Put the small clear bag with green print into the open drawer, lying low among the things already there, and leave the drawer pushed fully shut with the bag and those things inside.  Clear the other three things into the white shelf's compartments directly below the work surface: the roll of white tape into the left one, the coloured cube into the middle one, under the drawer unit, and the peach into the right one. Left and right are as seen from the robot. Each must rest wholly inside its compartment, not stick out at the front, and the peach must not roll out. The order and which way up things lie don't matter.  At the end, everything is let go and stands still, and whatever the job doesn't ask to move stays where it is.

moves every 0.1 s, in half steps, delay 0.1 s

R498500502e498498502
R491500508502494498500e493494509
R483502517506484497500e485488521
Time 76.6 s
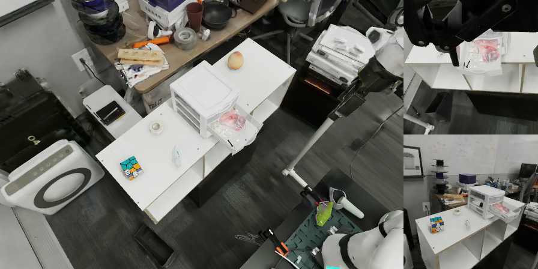C563 R587653351471595491444475421088e650587245

R469502530509474494500e476480535
R455504544515462491500e462472549
R439504559518454489500e446464564
R425508570520444486500e432460579
R410514576522434484500e418458591
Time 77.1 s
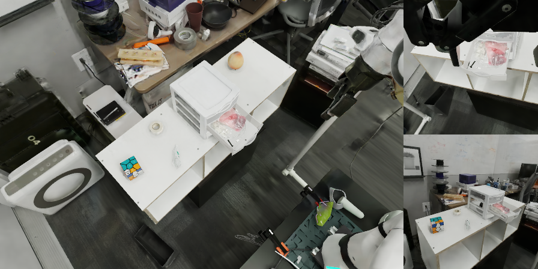C563 R581655354475596492459482411088e646585250

R394520581522426484500e407460599
R380528583522418484500e394466605
R366538580522412484500e385472609
R351548576522406484500e375480609
R337558567520400484500e366492608
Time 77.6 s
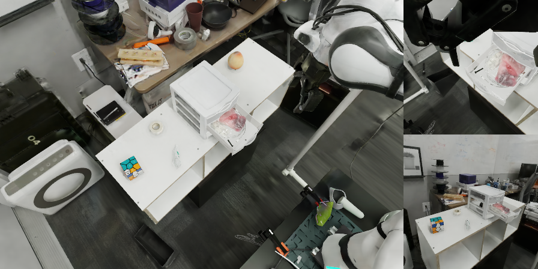C563 R561660364486599496504496400088e632579264

R325568556518396485500e362502605
R317578544516394485500e357514602
R311588532514394487500e356526596
R310598518510394490500e357536587
R315606507509394490500e360546581
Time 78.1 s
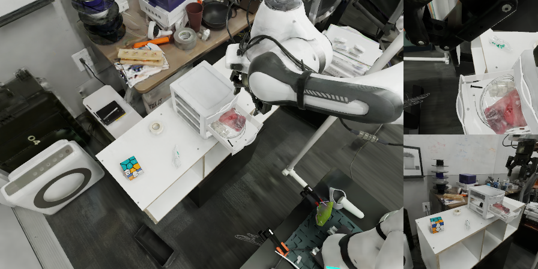C563 R529675368496600500565502424088e609580280

R321610496507396493500e362554570
R327612485507400495500e368560559
R337610473505406495500e377564550
R348608465504412497500e387566540
R362600463502418500500e398566534
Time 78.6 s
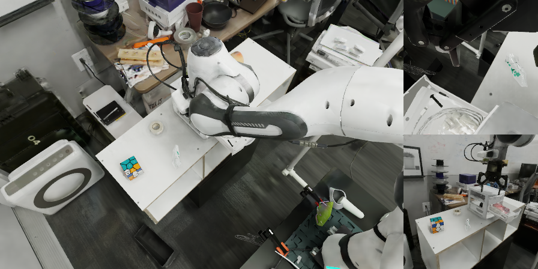C563 R499697360500600500597500477088e587588291

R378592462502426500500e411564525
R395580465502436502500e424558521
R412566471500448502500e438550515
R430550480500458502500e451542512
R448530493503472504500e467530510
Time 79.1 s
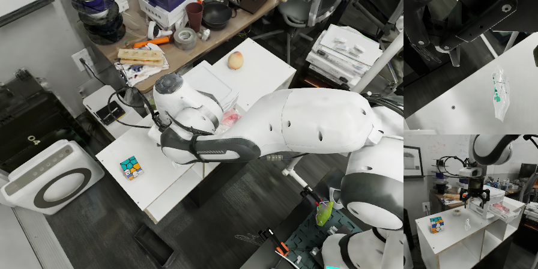C563 R480714350502600499598499518088e573598294

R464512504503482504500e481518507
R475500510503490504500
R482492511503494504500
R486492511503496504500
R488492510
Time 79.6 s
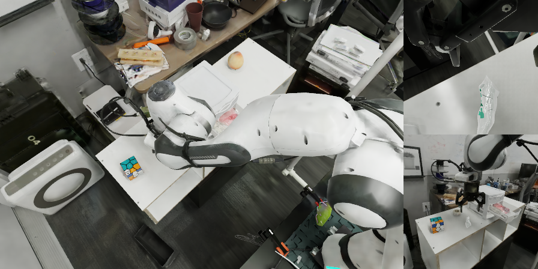C563 R477718348501600499597499526088e569601295

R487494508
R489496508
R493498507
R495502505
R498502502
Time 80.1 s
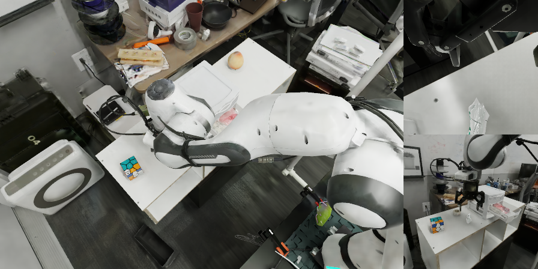C563 R475717349500600500596500528088e569601295

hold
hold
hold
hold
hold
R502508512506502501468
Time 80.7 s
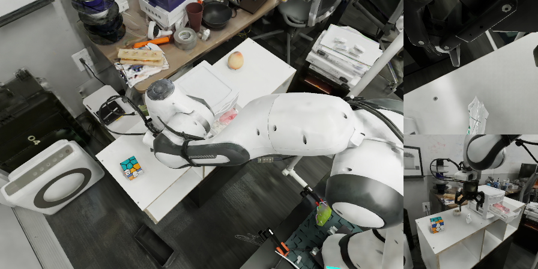C563 R475717350500600500596500528088e569601296

R502516524511504502468
R503534544519510505472
R508548559525516506483
R513562563527518505493
R513566555525518504500
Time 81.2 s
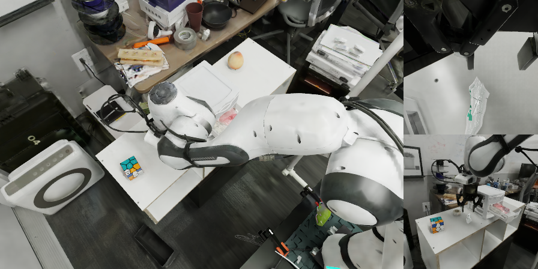C563 R474721357497600509597501526057e567603297

R512552534519514503500
R508548521513510502500
R506540513508508501500
R508534509506508499500
R508530509506508499500
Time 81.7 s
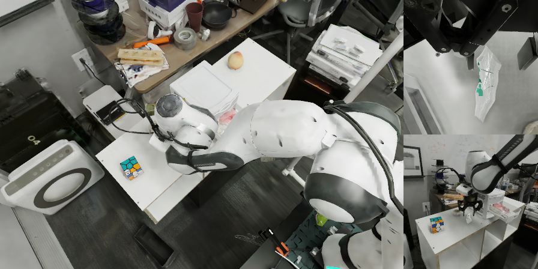C563 R475732364495598517598501521057e563607298

R506524509506506499500
R503520508506506499500
R501518508506506499500
R499518508504506499500
R499518508504506499500
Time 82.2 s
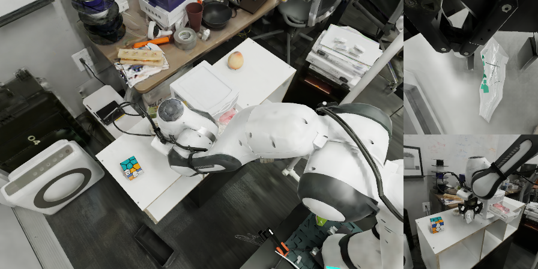C563 R475737365496598518598500521057e562610299

R499514508504506499500
R499508508504506499500
R499504506504506499500
R499500506504506499500
R501498506504506501500
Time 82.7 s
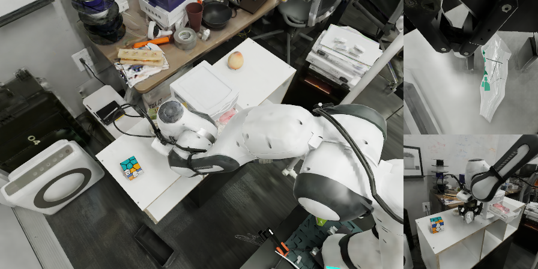C563 R475739365496598518598500521057e561611299

R501498504504506499500
hold
hold
hold
hold
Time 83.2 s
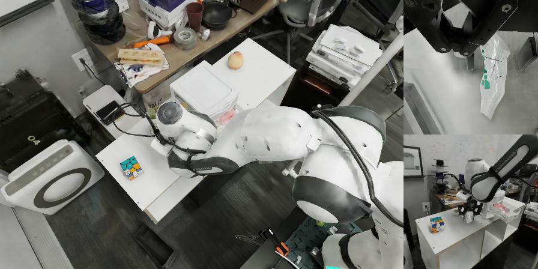C563 R475739366496598520598500518057e560612298

hold
hold
hold
hold
hold
R500500500500500500460
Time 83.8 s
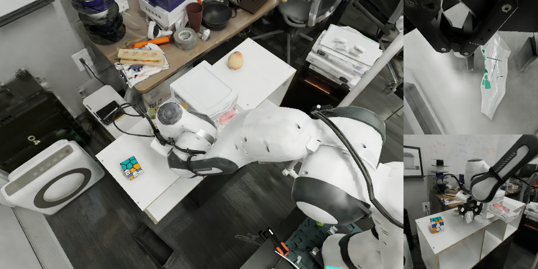C563 R475739366497598521598500518057e560612298

R500500500500500500460
R500500500500500500460
R500500500500500500460
R500500500500500500467
R500500500500500500476
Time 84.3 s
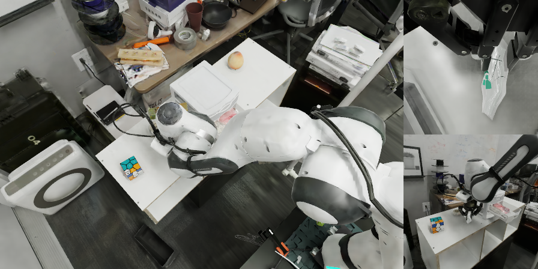C563 R475739366497598521598500518024e560612298

R500500500500500500476
R500500500500500500476
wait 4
R502482500
R502464498
R510436490498504500490
R523410480498508500490
R542404460498516498490
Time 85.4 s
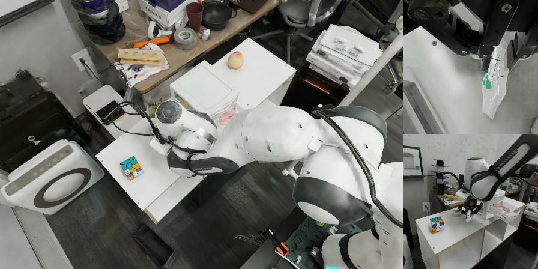C563 R474736366496598521598500517023e561610297

R561410443498522498490
R577424426498526498490
R587438418497528496490
R591446415497530496490
R593448417497530496490
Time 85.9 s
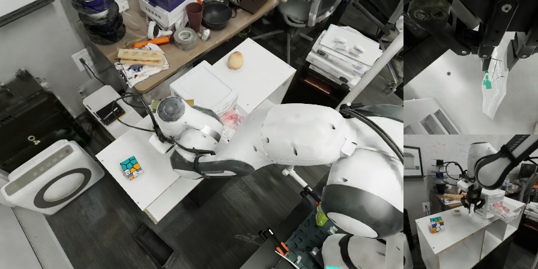C563 R480723359499598522600501503023e568600291

R596448421498532498490
R597446425498532498490
R603448436498536500490
R608448443496538501490
R613454460496538501490
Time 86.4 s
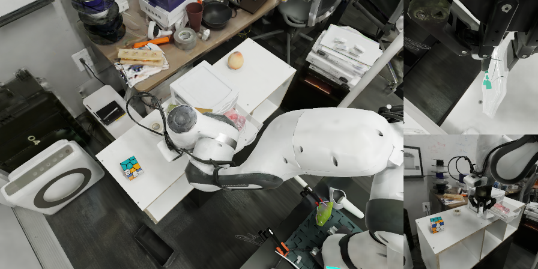C563 R492715349504598522598500482023e578591285

R615458474496540501490
R614466493498538500490
R611472505498538500490
R605480519496534501490
R598486528496532501490
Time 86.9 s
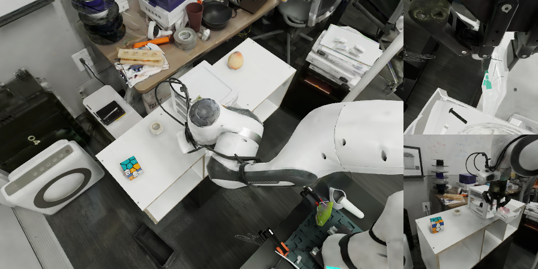C563 R509710350509598520591501458023e589585283

R594490537496532501490
R590492541496532501490
R586492542498530500490
R584492540498530500490
R579506537496528501490
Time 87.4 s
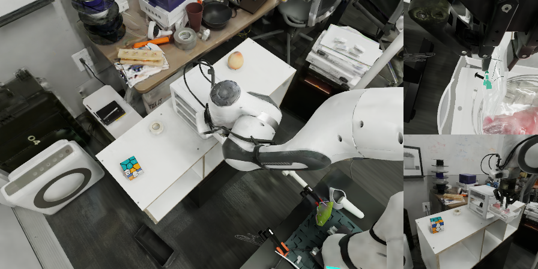C563 R524710360513598518580501440023e594583284

R575518534496526501490
R556518517496518501490
R536532506496512501490
R518542497496508503490
R509544494498506502490
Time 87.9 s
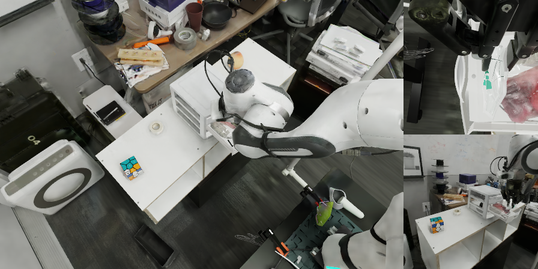C563 R535712367516597516572500430023e595584286

R505548495
R503544493
R501538496497502505490
R501532494497502505490
R501528494497502507490
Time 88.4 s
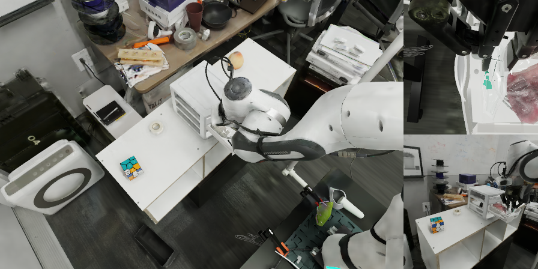C563 R536719368517597516571499429023e591585288

R499526492497502507490
R499526492497502507490
R501526492495502507490
R501520492495502505490
R501514492495502505490
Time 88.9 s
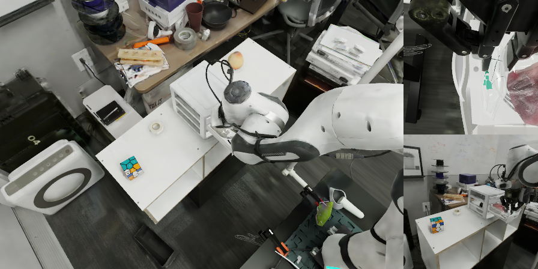C563 R536722368517597516571499429023e589586289

R499510492497500505490
R497506492497500507490
R497506492497500507514
R496506490497500507509
R498504490497500505509
